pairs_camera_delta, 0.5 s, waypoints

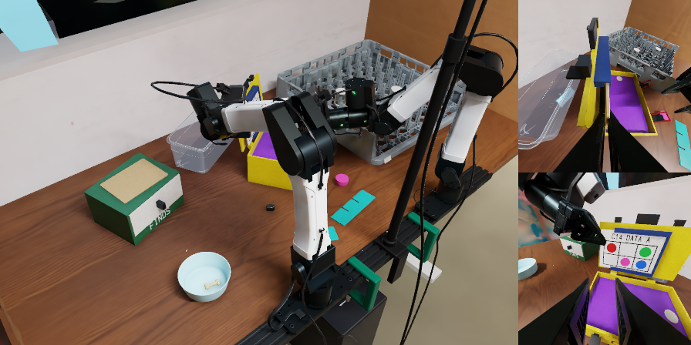R 91 -128 1195, -99 11 13, 3 -66 75, 30. L -42 -134 1189, 34 -17 93, 94 6 -33, 3. Camera 881, 0 -75 -66

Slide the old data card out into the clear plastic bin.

R: position x=+0 y=+0 z=+0 rotation rx=-0.1 ry=+0.0 rz=+0.0 grip=-1 | L: position x=-26 y=+58 z=-65 rotation rx=-0.8 ry=-0.1 rz=+0.5 grip=-3
